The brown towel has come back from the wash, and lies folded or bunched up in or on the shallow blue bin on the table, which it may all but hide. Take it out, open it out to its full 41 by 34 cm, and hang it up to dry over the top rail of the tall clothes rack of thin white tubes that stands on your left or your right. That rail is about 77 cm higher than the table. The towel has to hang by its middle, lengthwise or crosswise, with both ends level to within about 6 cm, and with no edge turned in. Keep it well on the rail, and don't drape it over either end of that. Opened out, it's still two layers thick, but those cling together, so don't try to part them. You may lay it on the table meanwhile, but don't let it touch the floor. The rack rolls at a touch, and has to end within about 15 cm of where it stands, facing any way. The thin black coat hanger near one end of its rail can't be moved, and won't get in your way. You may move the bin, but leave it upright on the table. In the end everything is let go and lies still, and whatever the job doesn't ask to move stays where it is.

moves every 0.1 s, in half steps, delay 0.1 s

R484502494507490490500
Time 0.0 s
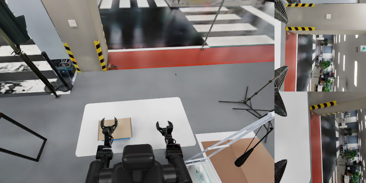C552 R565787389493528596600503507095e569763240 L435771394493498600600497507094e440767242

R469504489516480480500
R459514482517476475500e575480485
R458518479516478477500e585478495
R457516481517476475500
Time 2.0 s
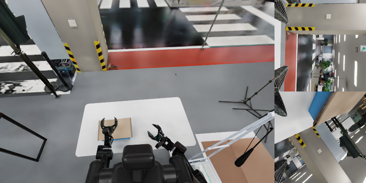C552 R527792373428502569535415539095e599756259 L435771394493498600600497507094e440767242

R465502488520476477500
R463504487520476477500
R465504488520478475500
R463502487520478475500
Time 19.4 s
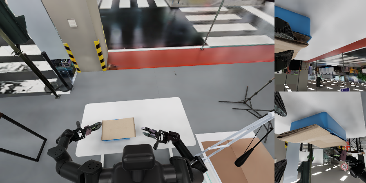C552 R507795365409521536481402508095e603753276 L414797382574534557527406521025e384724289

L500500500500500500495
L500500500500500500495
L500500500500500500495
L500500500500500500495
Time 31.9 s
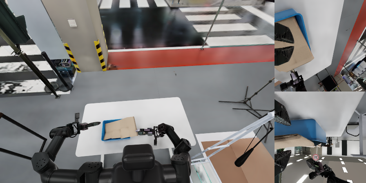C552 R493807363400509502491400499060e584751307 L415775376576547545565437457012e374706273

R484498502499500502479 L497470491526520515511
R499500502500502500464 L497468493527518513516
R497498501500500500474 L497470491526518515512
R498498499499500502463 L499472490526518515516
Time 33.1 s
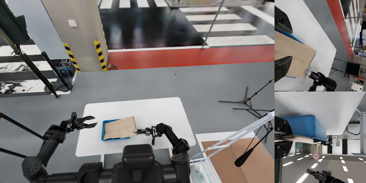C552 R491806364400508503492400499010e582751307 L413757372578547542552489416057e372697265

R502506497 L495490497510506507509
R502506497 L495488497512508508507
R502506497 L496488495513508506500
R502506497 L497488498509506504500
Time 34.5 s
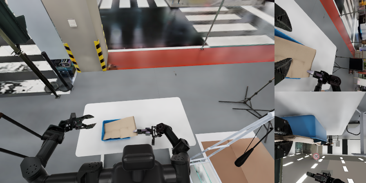C552 R491806364400508503492400499010e583752307 L412754372578547542547500412065e372696264

R500492500493504496491
R500486500492506494491
R498476503488508492491
R497466505486510493491
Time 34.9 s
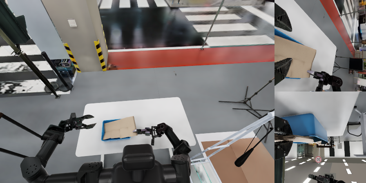C552 R490804364401514506486401507010e585753303 L412754372578547542547500412065e372696264

R496454509484514492491
R494444513481516492491
R494434513480518491491
R493430514478520490491
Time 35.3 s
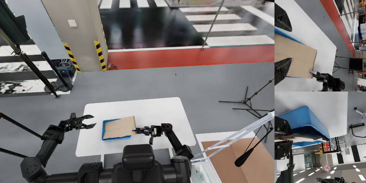C552 R489796365404525513478405524010e588756294 L412754372578547542547500412065e372696264

R491426513476520489491
R491426511476520486491
R489422509477520487491
R489418509476520489491
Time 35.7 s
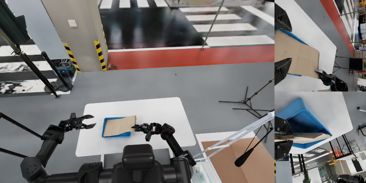C552 R488785367411541520472416546010e588759286 L412754372578547542547500412065e372696264

R488416511476520489491
R487414513476520489491
R488412514476520489491
R489410517478520490491
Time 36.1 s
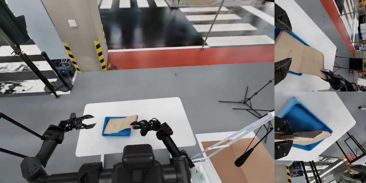C552 R487773369420556522471432567010e584761287 L412754372578547542547500412065e372696264

R488410518479518488491
R486410517479518488491e466476586
R486408517479518488491e474458603
R490412515478518485491
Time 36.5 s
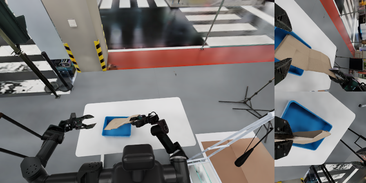C552 R486759372430569521475450583010e576757300 L412754372578547542547500412065e372696264

R493410517480518487491 L526488501502506497500
R492408516480516487491e482410616 L553476504502512494500
R498410518482514488491e497392611 L566468506503514492500
R508412520486514486491 L562466508503514492500
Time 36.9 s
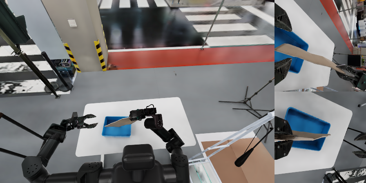C552 R486746374439578516482467593010e572745318 L418752372581544538543499410065e372697265

R504440515491508492491 L540478505502508494500
R513442516494508491491 L542478506503508495500
R521438512487512491491e528380552 L550476505503510492500
R518442517496510492491 L541480503502510494500
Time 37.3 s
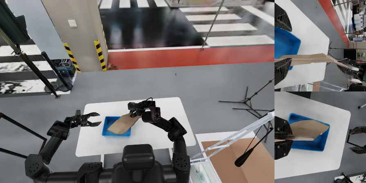C552 R489733375447584510488481597010e575724333 L429746373586539532535499406065e373700269

R527444518498508492491 L540478505502510494500
R535446509491506492491 L550472507502510494500
R527450513496506495491 L540480505502508497500
R535456512498506496491 L541478503503510495500
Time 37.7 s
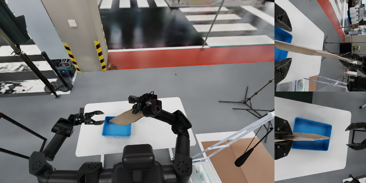C552 R494723378452587509492485599010e579708337 L437743374589536527529499404065e374704273

R547458505495504497491 L553474504503512492500
R537462513 L538480504502508494500
R535470509501504498491 L539478502502508494500
R544472503497502498492e539456488 L552474506502510494500
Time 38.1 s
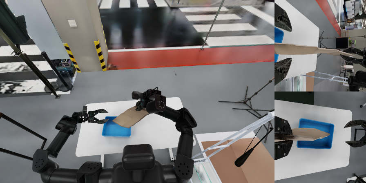C552 R502718379454588506493489599010e585699337 L445739375592532521523498403065e375707277

R552470509e547456484 L566466506503514492500
R553474511 L566466506503514492500
R540486505 L559468506503514492500
R526490501 L548474504503512492500e518528531
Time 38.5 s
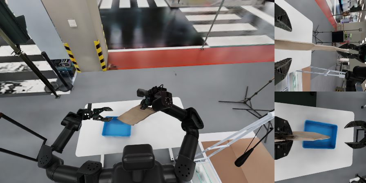C552 R512715380455589506495490599010e592694334 L458733376596526512513499401065e378711283

R516494498e522478488 L537478506502508494500e515526524
R508496498e519472489 L519488503
R508490503 L515492503501502498500
R504494501 L518492502501502498500
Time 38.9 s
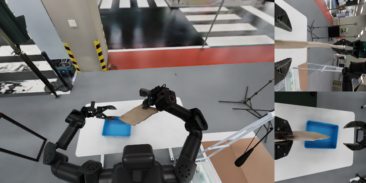C552 R514714380454589506495490599010e596692332 L463730376597524508509500400065e380714287

R503496499 L521490502499504497500
R501496498e510476492 L518492502
R500496500e513470492 L513494502501504498500
R505490503 L512494503
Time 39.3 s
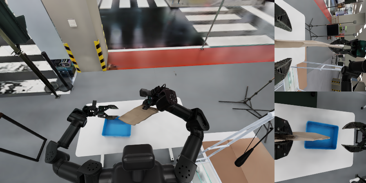C552 R514715380454589506494490599010e597690331 L467728377597522506506500400065e381715290

R503494502 L513492502499502497500
R500496500 L512494503
L506498502
R498496499e505484496
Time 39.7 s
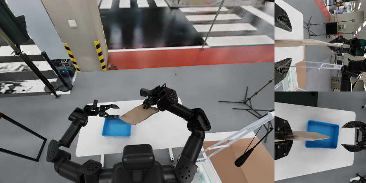C552 R515714380455589506495490599010e598688331 L469727377598521505505500400065e382716291

R498496499e505484496
R503496502
hold
hold
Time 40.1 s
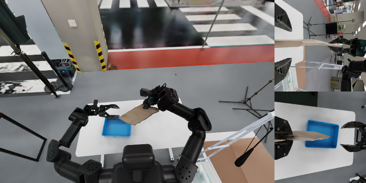C552 R515714380454589507494489599010e598687330 L469727377598521505505500400065e382716291

hold
hold
hold
hold
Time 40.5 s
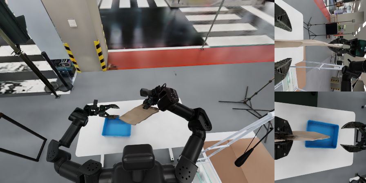C552 R515714380454589507494490599010e599687330 L469727377598521505505500400065e382716291

hold
L530506506
L558512510501502498500
L554510505
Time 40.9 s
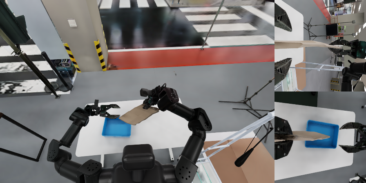C552 R515714380454589507494490599010e599686330 L474729378598521505505500400065e384717293

L553510507
L560510511
L550508505
L540506501502502501493
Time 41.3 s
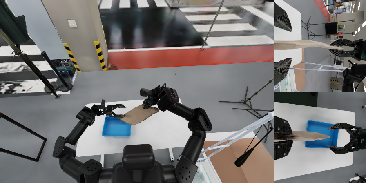C552 R515714380454589507494490599010e599686330 L485731380598520504504500400065e388721297

L539506502502500501493
L542506499500500500494
L524504500
L520502499500502500493
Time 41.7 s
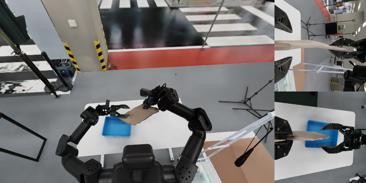C552 R515714380454589507494490599010e599686330 L491732380598521505505500400059e390722300

L521502502502502501493
L522502503503500499494
L518502502
L517502500
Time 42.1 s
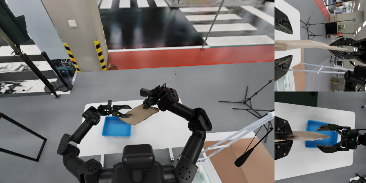C552 R515714380454589507494490599010e599686330 L494733381598521505505500400053e391723301

L517502500
L517502500
L513502499
L507500500500502500460
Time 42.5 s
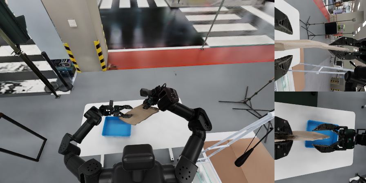C552 R515714380454589507494490599010e599686330 L497733380598520505505500400052e392724302

L503500499500502500460
L502500501500500500460
L501500503500500500475
L500500500500500500487
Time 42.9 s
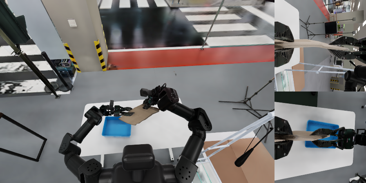C552 R515714380454589507494490599010e599686330 L498734380598520505505500400007e392724302

L500498500500500500493
L500498500500500500494
L500500500500500500494
hold
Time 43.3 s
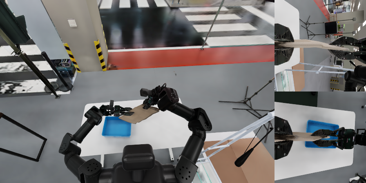C552 R515714380454589507494490599010e599686330 L498734381598520504505500400007e392724302

hold
hold
hold
R502498501499502502491 L502496501501500503494
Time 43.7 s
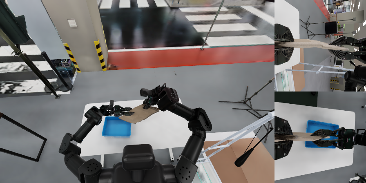C552 R515714380454589507494490599010e599687330 L498734381598520504505500400007e393724303

R505496503499502504491 L503492502501500506494
R511490505499500512491 L506482506499500512494
R514486507499500516491 L507474507499500516494
R521480512499500523491 L509464511500500522494
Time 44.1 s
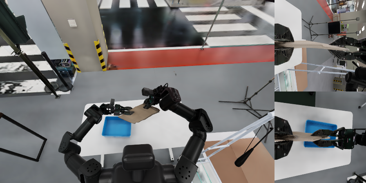C552 R517712381449586506495490599010e602689328 L498731382596528504505499400007e393720305

R523478513499500526491e537526474 L511458512500500524494
R524478514498500528491e535526473 L514456512501502527494
R524478514498500528491 L514454512501502527494
R522480515498502528491 L514454512499500526494
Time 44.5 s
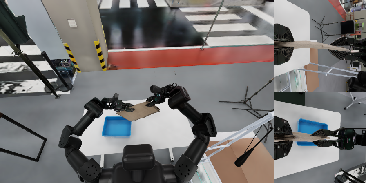C552 R521708384434575505497490599010e608695324 L500723384589545504505500400007e397710313

R520480513499502526491 L514454512499500526494
R518480512499500526491 L514454512499502526494
R518480512498500528491 L515454510499502526494
R518482512498500528491 L515456510499502526494
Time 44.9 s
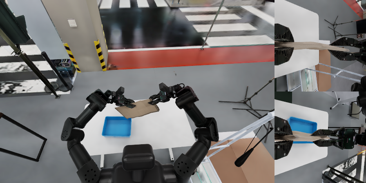C552 R525704386421561505500491600010e612701319 L501715387579561504505499400007e404697321

R515482513498500528491 L515456510502502526494
R514482512498500528491 L517456511499502526494
R514482512498500528491 L515454510499502526494
R514482512498500528491 L517454511499500526494
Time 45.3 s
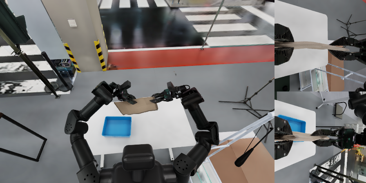C552 R529700389411545505501492600010e614706316 L503706389566575503505500400007e415682327

R511484512499500526491 L515456510499500526494
R508486510499500523491 L513462509499502523494
R504488508498498521491 L512466508501502520494
R501494506500498514491 L508478506501500513494
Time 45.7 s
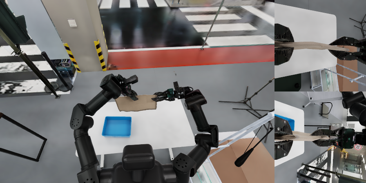C552 R531697391405530505503492600010e614711314 L505699392553585502505500400007e426669328

R499496502499500509491 L508486503500500507494
R498498499499500504514 L506492499
R501498498499498502512 L506496499
R501500498499498502531 L504498498
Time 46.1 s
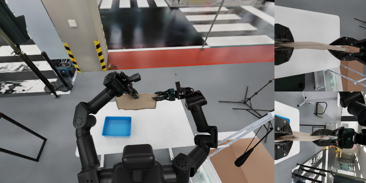C552 R532696392404526505503493600017e614712314 L505697392550586503505500400007e430666328

R503500499500500500525
R530494498500500500532
R560486497500500500521
R574482501500502500513
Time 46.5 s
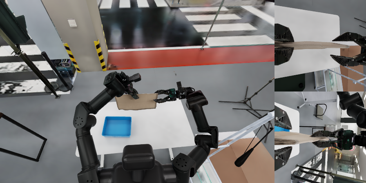C552 R537695391403526503502493600051e616712312 L505697392550586502505500400007e430665328

R567490497508504498511
R560498492518504498507
R541514486528506495505
R521526483533506493500 Le501488496
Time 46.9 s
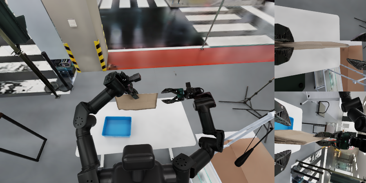C552 R549693390404526510505480598060e620711306 L506697392550586502505500400007e430665328

R511534476534504492500e524530444 Le501488496
R512536479534506492500e522528442 L494500506
R510532478534506492500 L498500503
R512534479534506492500
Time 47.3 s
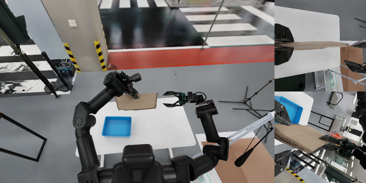C552 R551698386406527521507454588060e625716295 L506697392550586503505500400007e430664328

R512534479534506492500
R512536479534506492500
R510534478534504492500
R510532478535504495500
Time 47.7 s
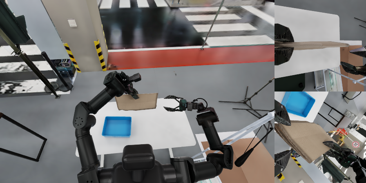C552 R553704382409526532506431572060e627720284 L506697392550586502505500400007e430664328

R512532479535506495500
R512530479535506495500
R511528481535506495500
R511528481535506495500
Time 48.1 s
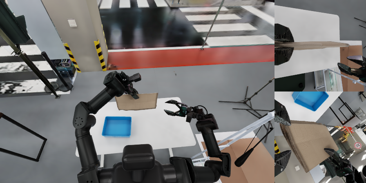C552 R555709379411520542504414551060e624730276 L506697392550586502505500400007e430664328

R508528481535506495500
R506526484537506496500
R499528487537506496500
R497532491535506495500
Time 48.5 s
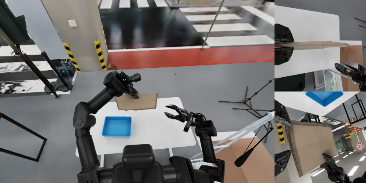C552 R555715375414512550501403526060e617741271 L506697392550586502505500400007e430664328

R490534493536506497500
R486534496536508500500
R479534498534510506500
R476532503535510509500
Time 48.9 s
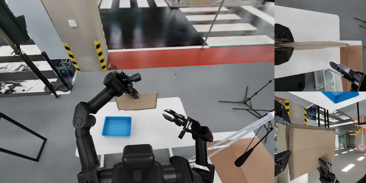C552 R552722374417500556500400499060e602753270 L506697392550586502505500400007e430664328

R469536506535510512500
R467536509535512512500
R462538513535512512500
R460534516535512512500e368528532
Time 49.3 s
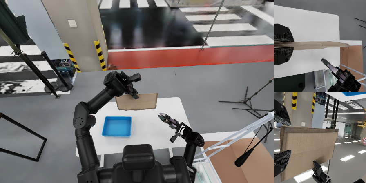C552 R544732375421481558503404474060e581764272 L506697392550586502505500400007e430664328

R460530516537512513500e423516482
R456540511539514510500
R444554508543514507495e484506427
R428564500549512506495e489504435 Le501490496
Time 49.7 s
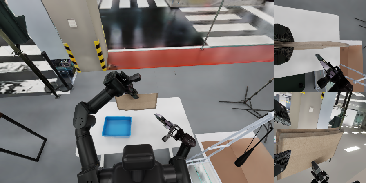C552 R539737381429463560507411455060e568767271 L506697392550586502505500400007e430664327

R418568493553510504495e487502455 Le501490496
R413570490550506505500e484502484 L496500502
R422564494534504506500
R445548504524504507500 L502502497
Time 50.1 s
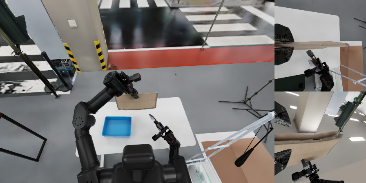C552 R526749380435442549506431427056e565768267 L505697392550586503505500400007e430663327

R461532508521504505500
R474520507511502502500
R479516505508502503500
R482514502511504502500e514498522
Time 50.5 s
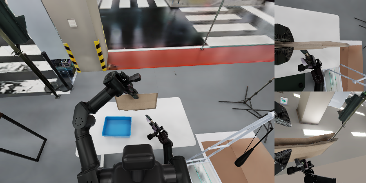C552 R521753381438435544505440420056e563768272 L506697392550586502505500400007e430663327

R479518503509502501500e518496524
R478518500507500500500
R483514503507500500500
R486512503509502501500e508496524
